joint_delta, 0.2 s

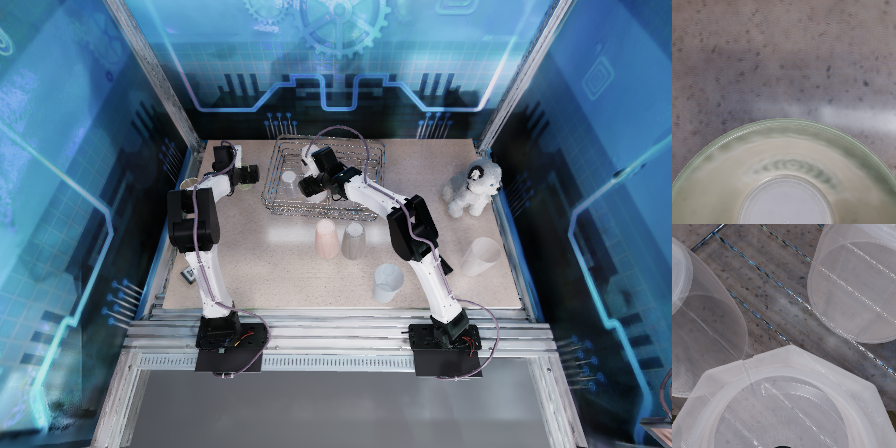R joints 39 136 114 -23 1 0, 494 85 102, 56 44 -70, 62 -79 0, 72. L joints 5 123 83 -5 0 0, 558 355 61, 70 6 -71, 8 -100 0, 86. Camera -170 1 957, 50 1 -87, 1 -100 0

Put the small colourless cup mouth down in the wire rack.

R500501502498500500490 L500502499499498496499
